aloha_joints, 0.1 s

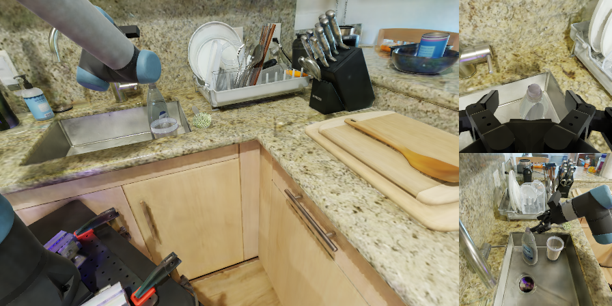R joints -163 -72 116 -184 -77 -11, 577 381 320, 65 44 -62, 57 -82 0, 85. Camera 64 -405 509, 66 52 -54, 59 -81 -6
[-2.839, -1.251, 2.018, -3.215, -1.336, -0.187, 1.00]

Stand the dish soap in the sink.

[-2.844, -1.307, 2.004, -3.153, -1.332, -0.188, 1.00]
